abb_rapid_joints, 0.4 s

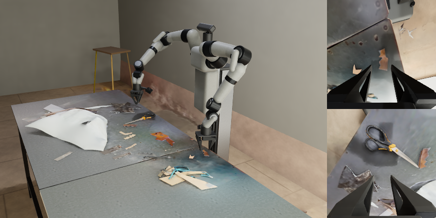R joints -68 65 -87 -94 -30 -26 -50, 366 -281 112, 0 -1 -100, 56 83 -1, 41. L joints -41 98 -90 -117 -24 8 -28, 169 378 32, 1 1 -100, -98 22 -1, 47. Camera 907 1765 829, -32 -88 -34, -94 34 0
T_ROB_R: MoveAbsJ [-68.0,64.7,-86.8,-94.5,-29.9,-25.6,-49.9], vmax, fine, tool0;
T_ROB_R: g_MoveTo 40.7;
T_ROB_L: MoveAbsJ [-40.7,97.5,-89.7,-117.0,-24.0,7.6,-28.3], vmax, fine, tool0;
T_ROB_L: g_MoveTo 47.4;

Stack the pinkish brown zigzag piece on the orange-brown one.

T_ROB_R: g_MoveTo 41.2;
T_ROB_L: MoveAbsJ [-40.5,97.3,-90.0,-116.9,-24.0,8.0,-28.1], vmax, fine, tool0;
